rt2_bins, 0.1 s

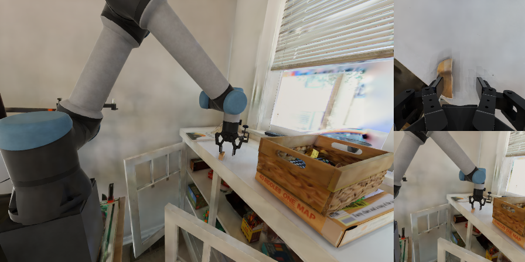R 612 67 37, 0 0 -100, 70 -71 0, 50. Camera 213 -420 303, 40 87 -27, 91 -40 6

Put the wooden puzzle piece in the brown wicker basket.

0 128 128 133 128 128 128 105
